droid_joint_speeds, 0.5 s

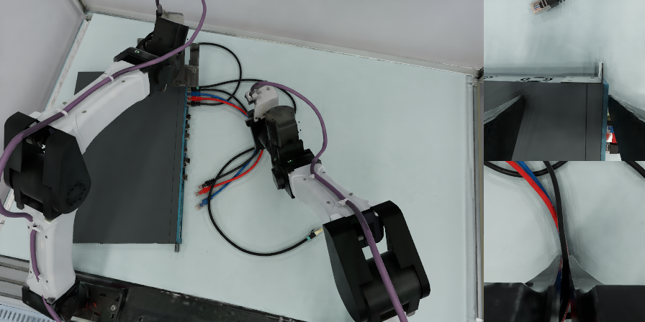R joints 31 129 77 20 -6 -3, 483 -2 19, 68 51 -53, 60 -80 -1, 8. L joints -13 136 111 -29 -23 -14, 565 237 54, 61 25 -75, 21 -97 -15, 88. Camera 155 -39 752, 29 7 -95, 20 -98 -1

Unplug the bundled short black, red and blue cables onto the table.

[-0.09, 0.20, 0.41, -0.23, 0.29, 0.09, 1.00, 0.00, 0.00, 0.00, 0.00, 0.00, 0.00, 0.00]
